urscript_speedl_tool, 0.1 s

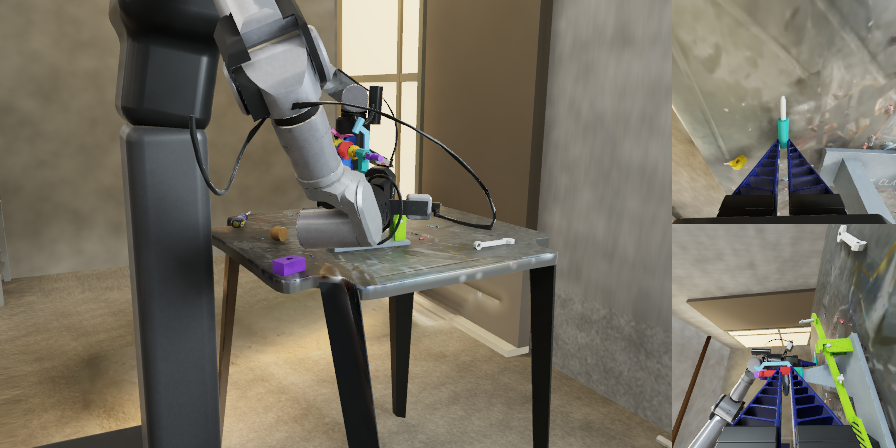R 108 196 1176, 42 -5 91, -2 100 7, 12. L 30 304 1559, -2 100 1, 42 1 -91, 12. Camera 325, 0 22 98, 100 0 0

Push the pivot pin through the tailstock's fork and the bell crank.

speedl(in_tool([0.000, 0.000, 0.000, 0.00, 0.00, 0.00]), a=5) # right
rq_move(255) # right
speedl(in_tool([-0.007, -0.081, -0.106, -0.03, 0.00, 0.05]), a=5) # left
rq_move(255) # left
